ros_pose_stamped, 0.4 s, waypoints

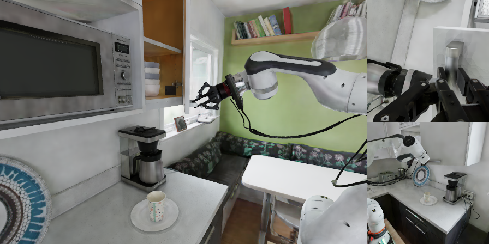R 485 -94 535, 78 44 -45, 39 23 89, 17. Camera 113 601 613, 52 -83 -20, -85 -53 1
pose: {position: {x: 0.4847, y: -0.0940, z: 0.5351}, orientation: {x: 0.426, y: 0.738, z: 0.451, w: 0.265}}
gripper: {position: 0.0172}

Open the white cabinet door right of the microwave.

pose: {position: {x: 0.4402, y: -0.1358, z: 0.5348}, orientation: {x: 0.331, y: 0.775, z: 0.497, w: 0.207}}
gripper: {position: 0.0001}
